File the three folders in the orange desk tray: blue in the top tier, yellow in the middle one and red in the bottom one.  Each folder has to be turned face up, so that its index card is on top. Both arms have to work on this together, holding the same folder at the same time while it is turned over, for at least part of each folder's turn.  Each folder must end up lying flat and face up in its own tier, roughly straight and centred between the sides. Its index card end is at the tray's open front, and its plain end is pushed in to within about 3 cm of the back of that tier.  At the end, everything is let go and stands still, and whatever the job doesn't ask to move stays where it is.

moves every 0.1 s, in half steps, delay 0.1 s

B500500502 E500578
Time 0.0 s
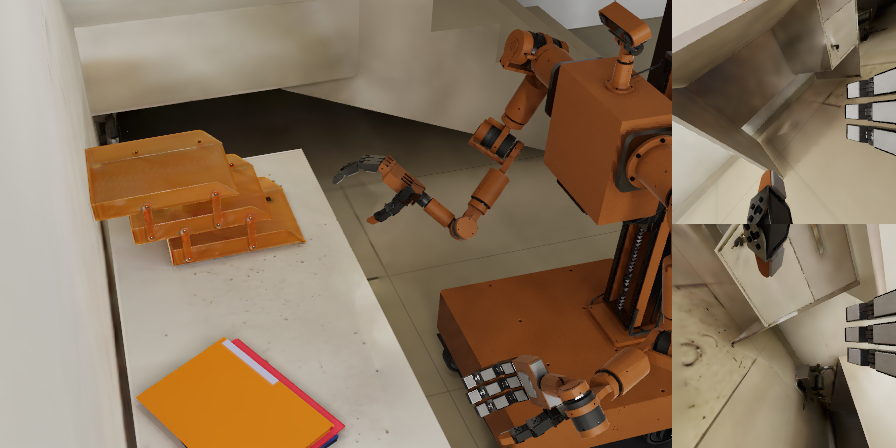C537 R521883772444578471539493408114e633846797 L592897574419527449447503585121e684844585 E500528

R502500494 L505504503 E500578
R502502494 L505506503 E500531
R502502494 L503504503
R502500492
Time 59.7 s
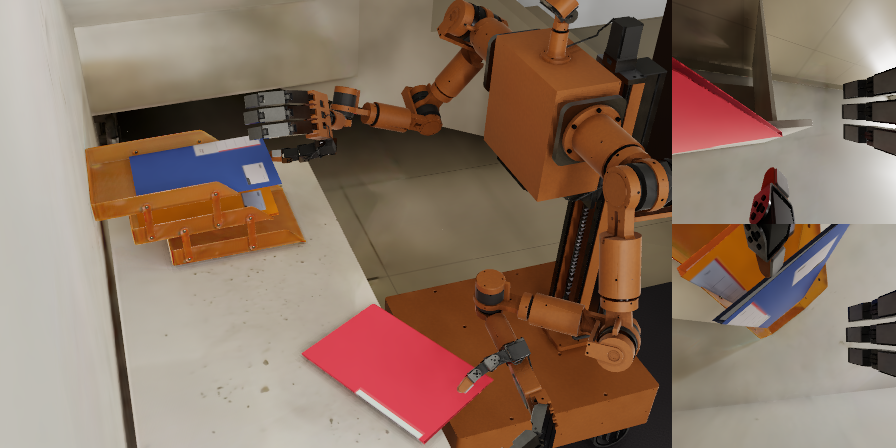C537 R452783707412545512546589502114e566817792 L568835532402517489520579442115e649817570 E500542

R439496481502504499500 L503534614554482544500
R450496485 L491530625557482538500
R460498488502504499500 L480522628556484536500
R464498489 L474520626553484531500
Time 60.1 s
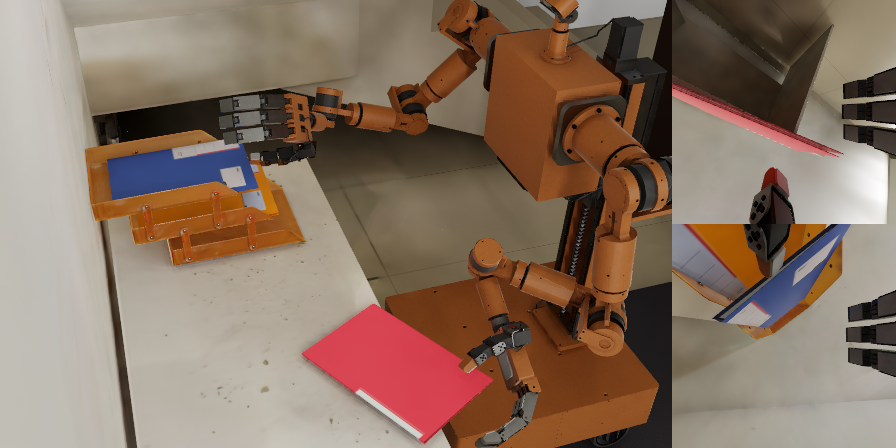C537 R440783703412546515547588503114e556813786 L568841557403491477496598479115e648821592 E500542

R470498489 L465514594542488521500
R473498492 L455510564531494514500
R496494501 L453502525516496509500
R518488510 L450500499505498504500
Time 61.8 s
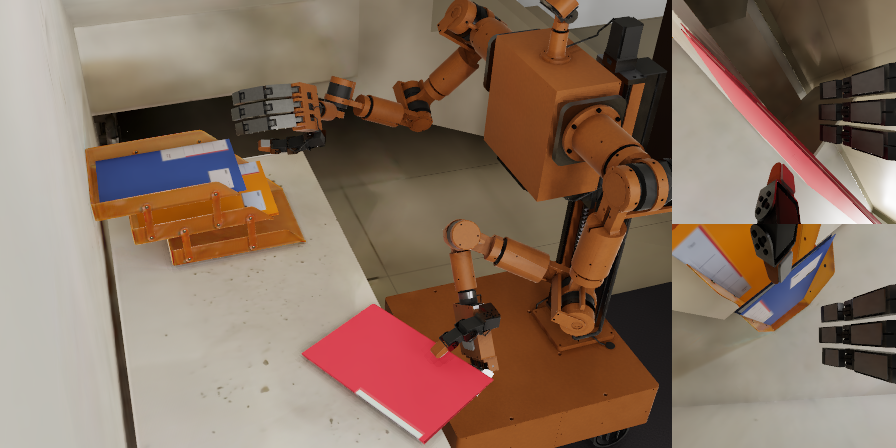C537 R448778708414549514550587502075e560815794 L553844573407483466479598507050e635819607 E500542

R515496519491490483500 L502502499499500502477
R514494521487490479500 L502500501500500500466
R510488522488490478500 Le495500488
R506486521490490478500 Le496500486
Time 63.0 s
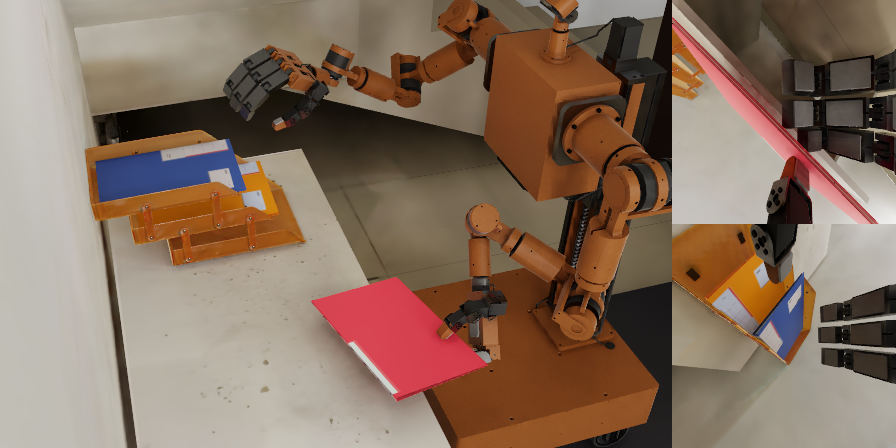C537 R452771720451585480587550501074e553806814 L553834585404474491474597500000e641820601 E500542

R506498523494492477500 L472462590464552514500
R510502522495492475500 L471460587460552513500
R516510522497490474500 L469460587458550514500
R520516523499490477500 L468460584456546514500
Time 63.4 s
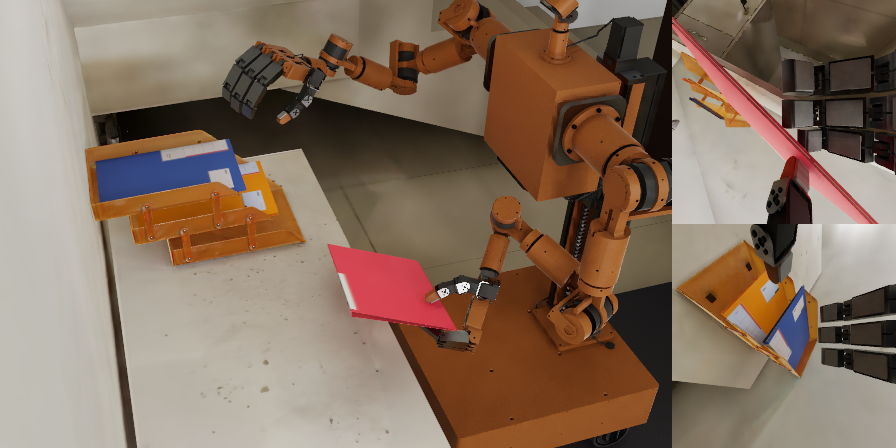C537 R455771724470592473594533506074e551801823 L546825605412469537462592487000e643820592 E500542

R525522522501490477500 L467460582454544513500
R530526520501490475500 L465458579452542514500
R532530518503490478500 L463460579450540512500e447482454
R535532517502490480500 L462460576448538511500e441478453
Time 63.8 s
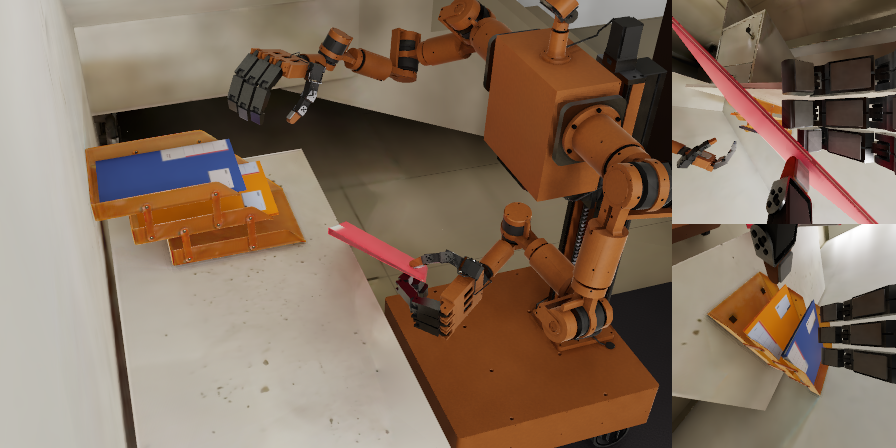C537 R461777729492596472598512515074e552795832 L537816626436485576445578469000e635818583 E500542

R538534514504490480500 L461460574446538511500
R538536514503490482500 L463460572446536511500
R538536512503490484500 L461460572447534509500
R539534510505490485500 L459462571446532506500
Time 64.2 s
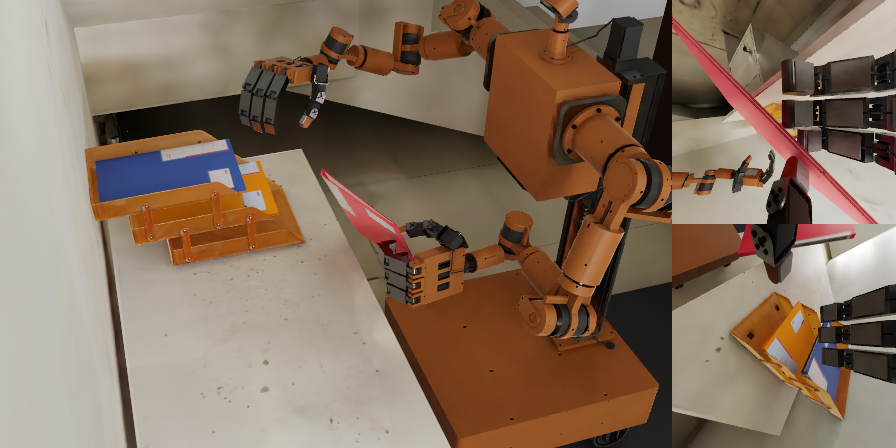C537 R469783731506596473598500522074e554793837 L530808641457513589432561459000e625813575 E500542

R539534510505490485500 L460464569442530505500
R541534510505490485500 L459464571443528503500
R541532510504490487500 L458464575444528498500
R541532510504490487500 L459468578443526495500
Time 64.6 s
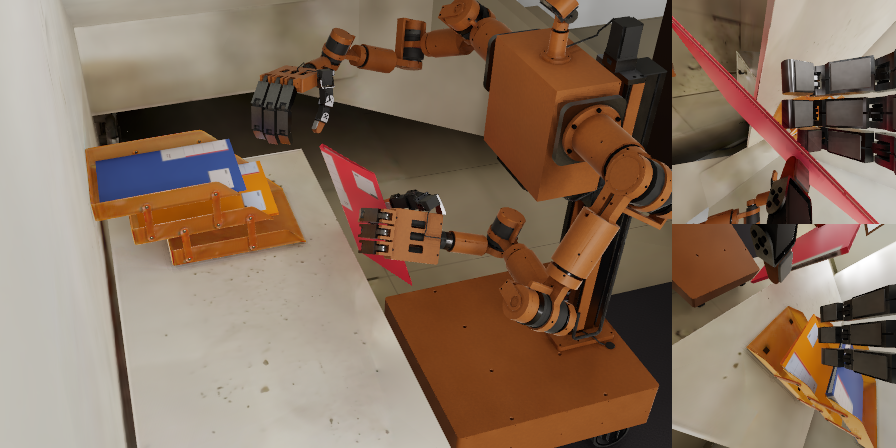C537 R477790733519596477595488529074e557791840 L521801657476552582421539452000e610802568 E500542

R543532511505492485500 L462472584445524489500
R543532509506492487500 L464478591445522483500
R538528507505492489500 L473482588455516482500
R531524507503492490500 L481490582466510481500
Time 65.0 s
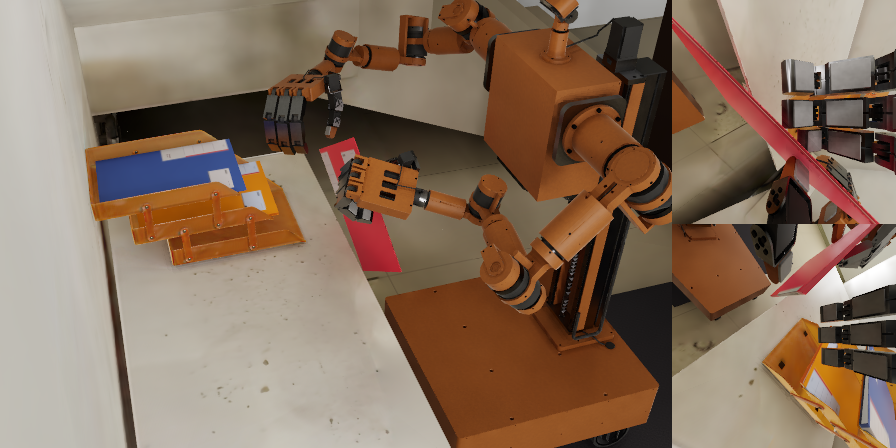C537 R486797735530594482591477535074e559790844 L513796676495584554416526452000e593788571 E500542

R521516506502494494500 L488498559480506483500
R516510503501496496500 L493502538489502488500
R508506502 L496506513494500494500e497500518
R502502501 L498506499e504508501
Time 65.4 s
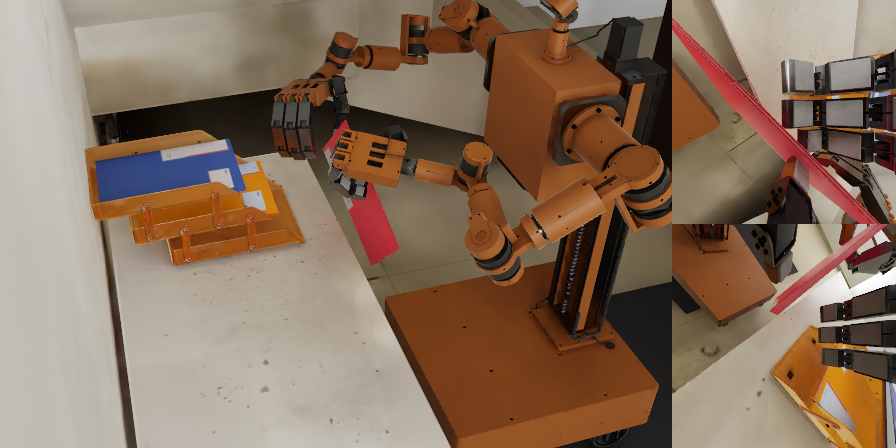C537 R491800736534593485589473538074e561789845 L511794689505591541416526452000e584780581 E500542

L500508494
L500506494
L498506493
L499506496
L499504496
hold
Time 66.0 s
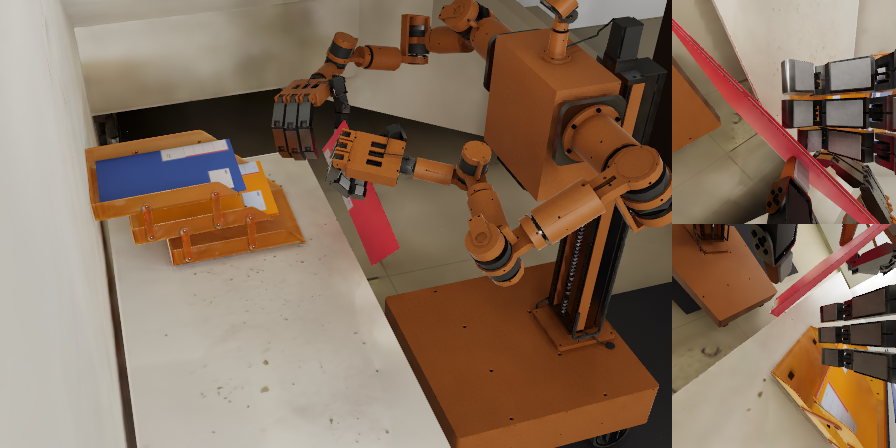C537 R491800736535593485589473538074e561789845 L511795689506591541416527452000e584781582 E500542

hold
hold
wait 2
R502506492
R503510489502500499500
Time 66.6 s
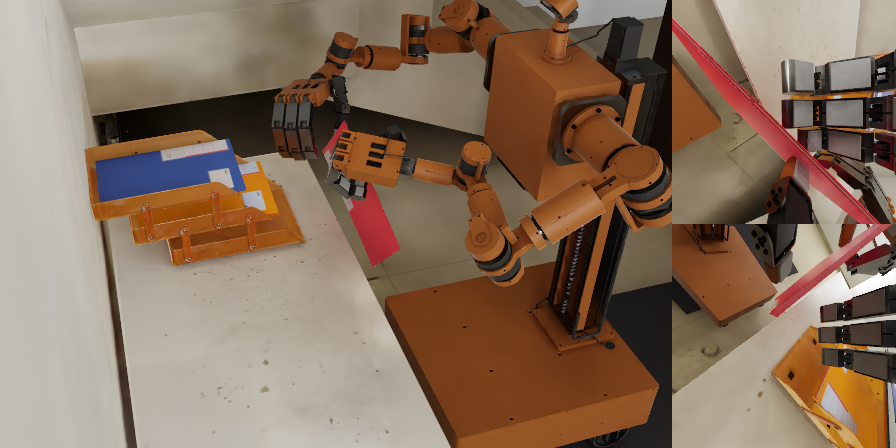C537 R491800736535593485589473538074e561790845 L511795689506591541416527452000e584781582 E500542

R508518480
R513524471504498499500
R517524465
R517524465
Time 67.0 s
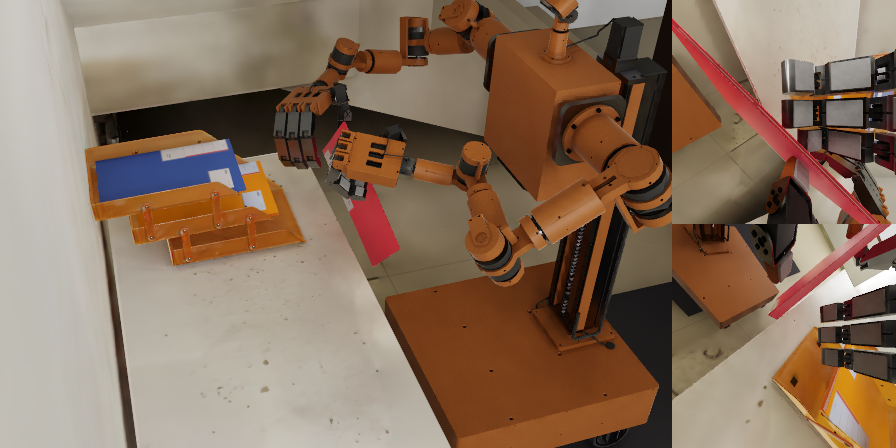C537 R494806731536592488588471538074e561791843 L511795689506591541416527452000e584781582 E500542

R516518467
R515516471
R511510478
R508506486
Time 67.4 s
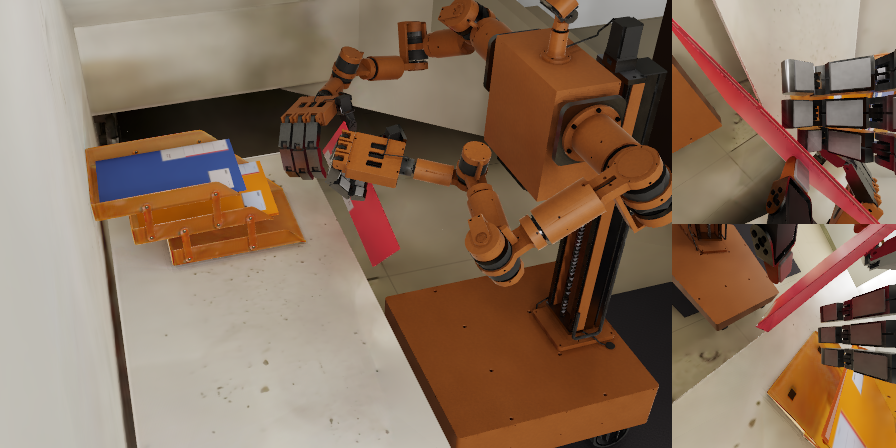C537 R496808725536593488588471538074e560793841 L511795689506591541416527452000e584781582 E500542

R504504495
hold
hold
hold
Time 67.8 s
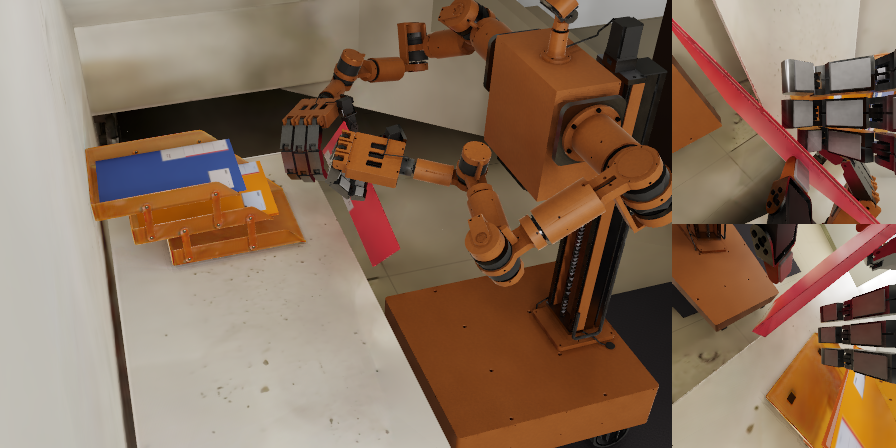C537 R497809724536593488588471538074e560793841 L511795689506591541416527452000e584781582 E500542

R500500500502500501460
R500500500502500501460
R500500500500500500472
R500500500500500500466
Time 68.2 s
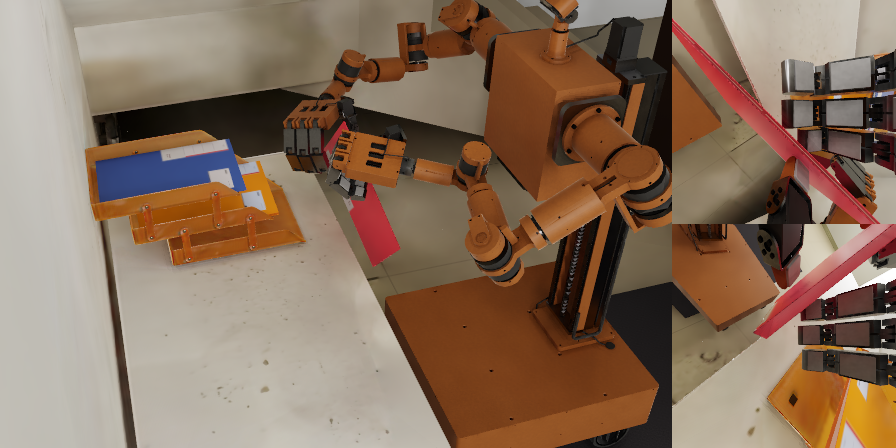C537 R497810723536593489588470538018e560793841 L511795689506591541416527452000e584781582 E500542

hold
hold
hold
hold
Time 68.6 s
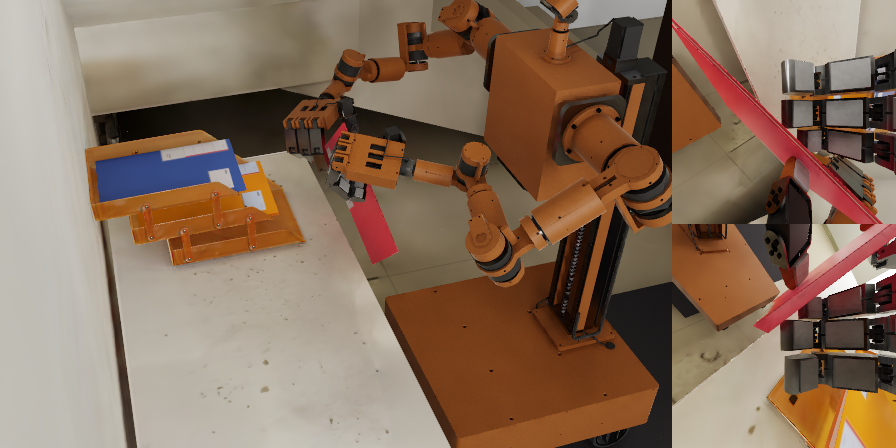C537 R497810724536593489588470538000e560793841 L511795688506591541417527452000e584781581 E500542

hold
R497488497498500506500 L500488500498500506500
R493474496497500511500 L501478498498500512500
R486452492492498525500 L501458496494498525500
R483434488491498535500 L502444494491498535500
R484422483487496542500 L505436491489498545500e511516499
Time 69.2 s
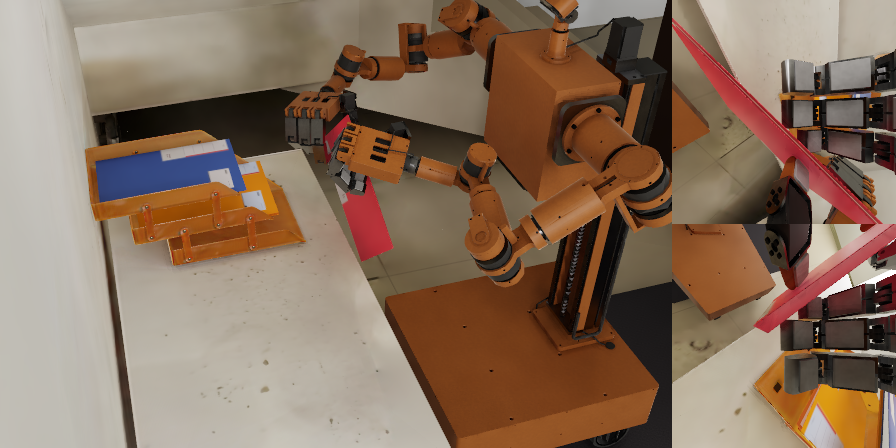C537 R495802722522596486591485539000e560795839 L510788687493592538414514450000e585781581 E500542

R483418480485496550500 L507432490485496550500e513520498
R489422476483496549500 L512440487484496552500
R494430473483496549500 L515448484484496552500
R499438470482494551500 L518460481484496552500
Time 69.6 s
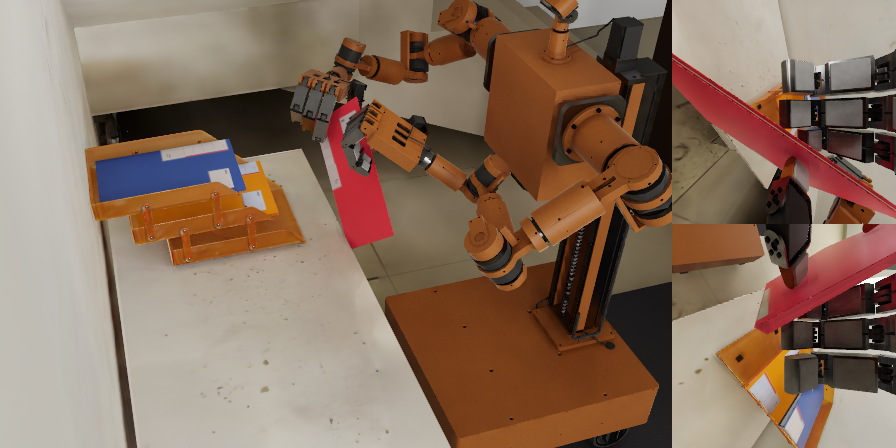C537 R491786718487596476588522541000e560800833 L512775685458587527418476448000e586783580 E500542

R499444468480494551500 L518468481482496553500
R502452467480496551500 L518478476480496552500
R500500500500500500500 L500500500500500500500
R500500500500500500500 L500500500500500500500
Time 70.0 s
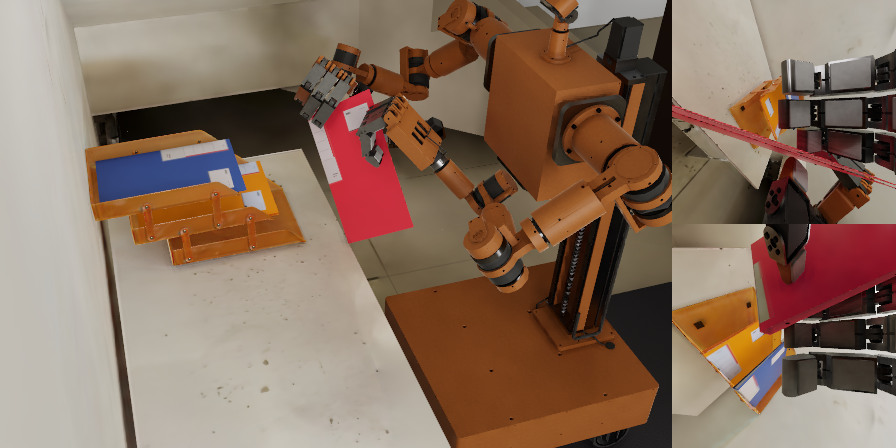C537 R490776713460585465577552538000e560806822 L519770685446579528421463452000e586783579 E500542

R498488493495500515500 L490504493
R498494499 L499500496
R499498504 L508500494
R499498502 L509500492
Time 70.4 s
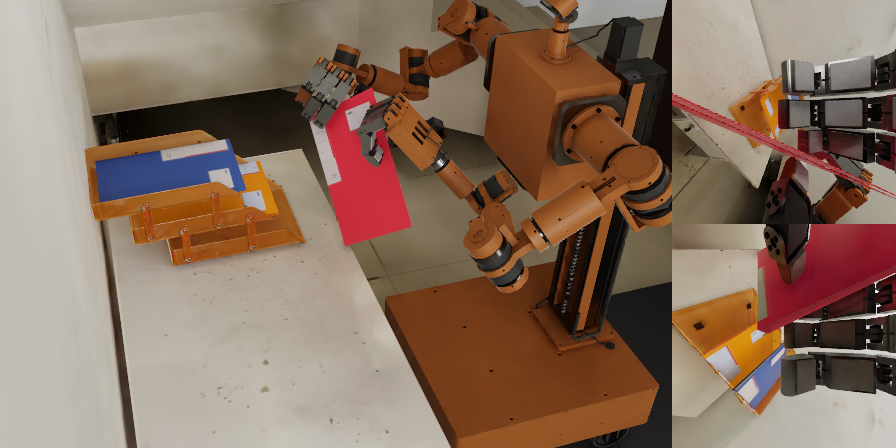C537 R490776713458583464575554538000e560806822 L519770685445579527421462452000e586783579 E500542

L505500497
hold
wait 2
R501494496498500506500 L499498496495498509500
R502490492497500511500 L498496491492496520500
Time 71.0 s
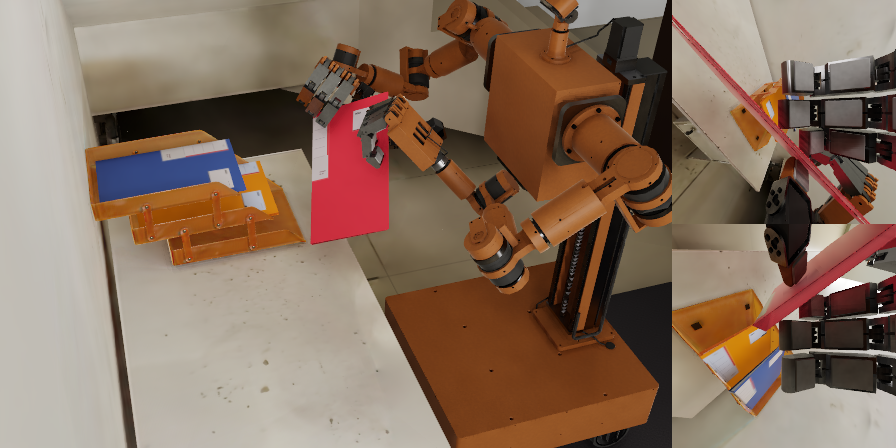C537 R491776713457583463573555539000e560807822 L519770684444579526422461452000e586783578 E500542

R507484485492498520500 L501494484486496533500
R509478476489496530500 L505494476483494543500
R514478469485496537500 L508494473480494551500e506504487
R514478467483496541500 L510498467477494556500
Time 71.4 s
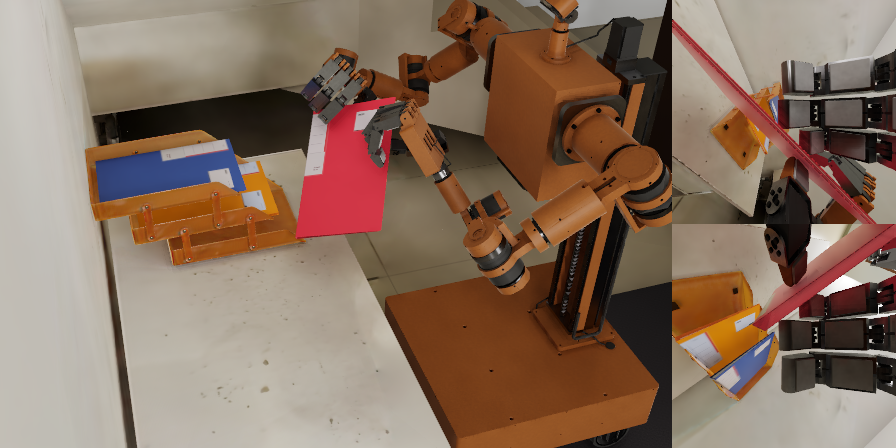C537 R491772709442570458561572535000e560809816 L520769680424563516437437455000e586782576 E500542

R516484467485496537500 L507500469478494552500
R516488469486496531500 L505500470481494549500
R511492476489496522500 L504502478486496533500
R507496483493496517500 L505502485492498519500
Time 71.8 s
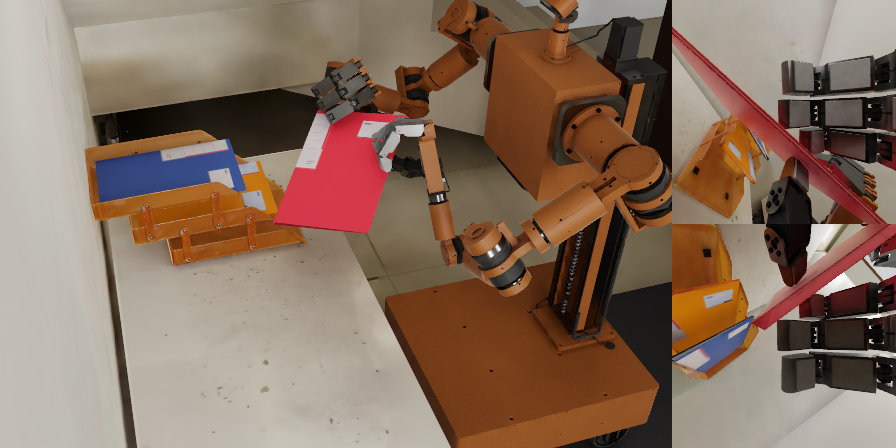C537 R493768703426547451539588527000e559812806 L521770673406534505466413465000e586782575 E500542

R505500491498498508500 L502500492498500508500
R503500497
Le505508497
Le505508497
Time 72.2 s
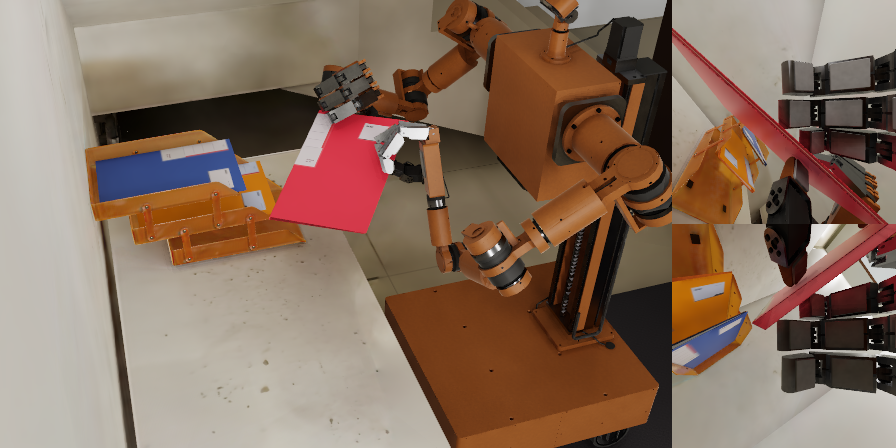C537 R494768702425542449533591525000e558812803 L521770672404529504472410466000e586781574 E500542

hold
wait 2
L500500500500500500540
L500500500500500500540
L500500500500500500540
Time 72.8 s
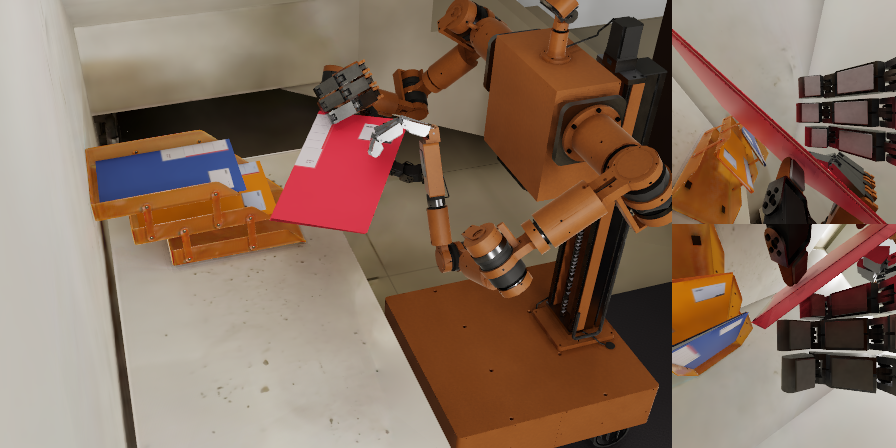C537 R494768702425542449534591525000e558812803 L522770672404528504472410466036e587782574 E500542

L499500502500500500540
L499500502500500500540
L500502500500500500535
L500500500500500500517
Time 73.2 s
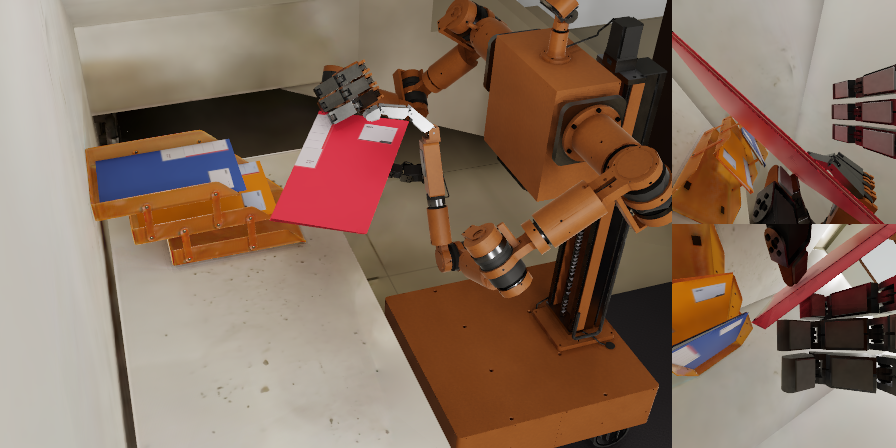C537 R494768701425542449534591525000e558812803 L521770672404528504472410466105e587782574 E500542

hold
hold
hold
hold
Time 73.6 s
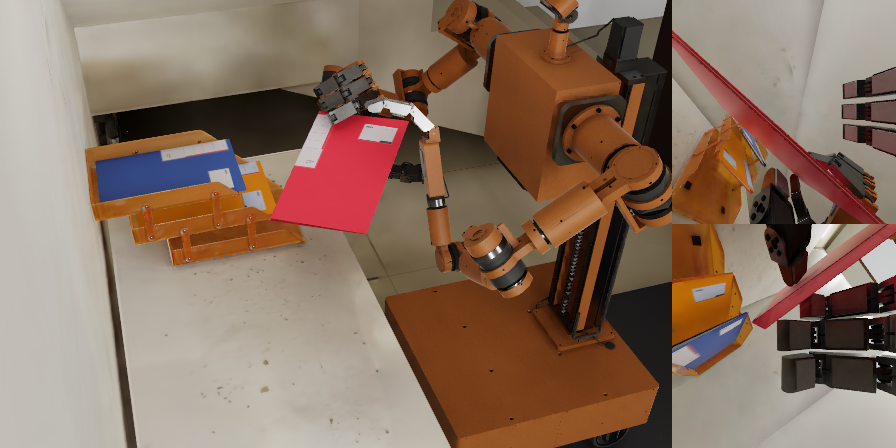C537 R494768701425542449534591525000e558812803 L521770671404528503472410466115e587782574 E500542

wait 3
L512500495
L521498492
R493496510496502505500 L541496483
R484492518494504513500 L556496473
R474492538489512522500 L566502449
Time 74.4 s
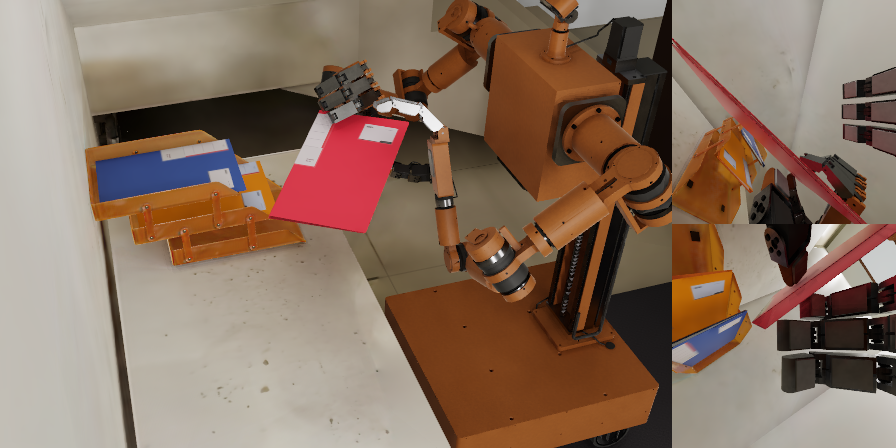C537 R493768703423539449531592524000e558812803 L528768669404528503473410465115e589782569 E500542

R467490555484518531500 L568508429
R474506572481524534500 L554514420
R481524582477528535500 L540518418
R507548580479530527500 L524514436e535498448
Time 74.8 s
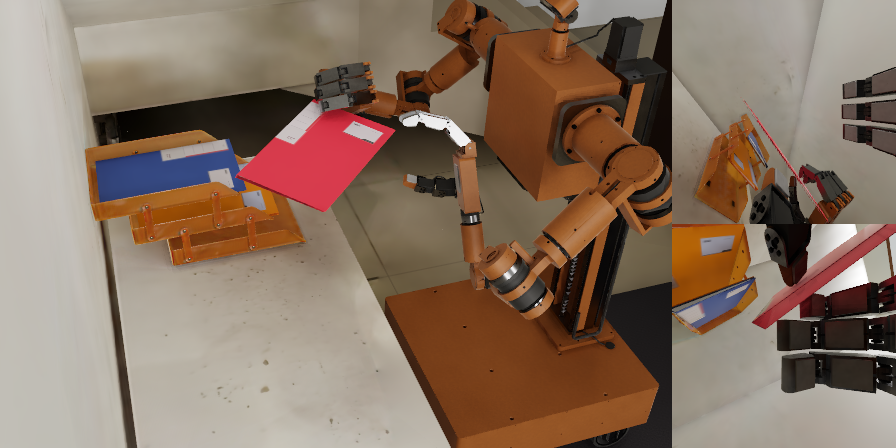C537 R486768718408508462506600505000e564814804 L541771652404528503473410466115e595781555 E500542

R528562573480532519500 L513510456e528500465
R548576563484530510500 L507506477
R563582555486528504500 L502502494
R574582546490526499500
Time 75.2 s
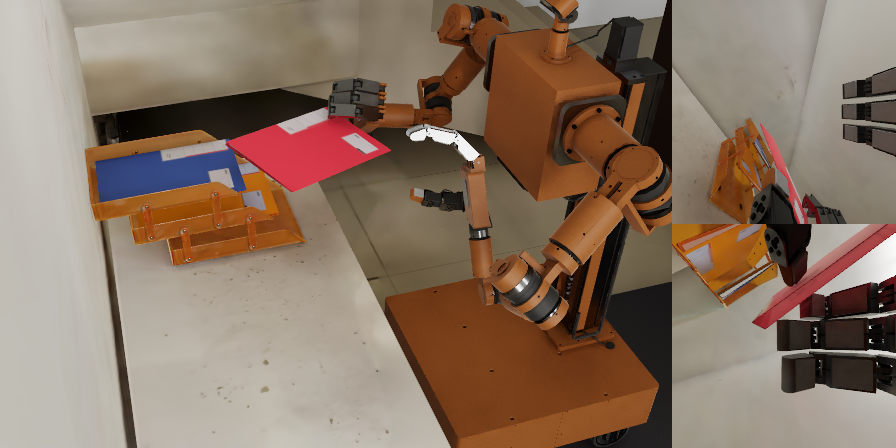C537 R495783732401494485495600492000e583819806 L543772646404528503473410466115e599780549 E500542

R580580539493526496500
R584580534494524492500
R587578531497522489500
R590574528499522489500
